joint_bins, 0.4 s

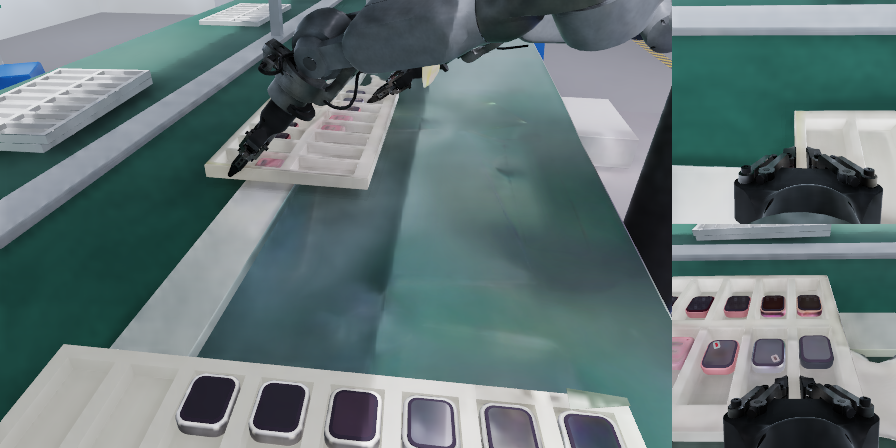R joints 115 -72 -151 94 20 -37 3, 582 -292 42, 79 2 -61, 2 -100 0, 14. L joints 6 -75 35 -43 -77 31 -29, 760 141 43, 65 0 -76, 1 -100 1, 13. Camera 408 864 425, 19 -82 -54, -98 -22 -1

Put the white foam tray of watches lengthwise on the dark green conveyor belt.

132 127 126 123 128 129 129 0 120 120 137 147 125 124 138 0
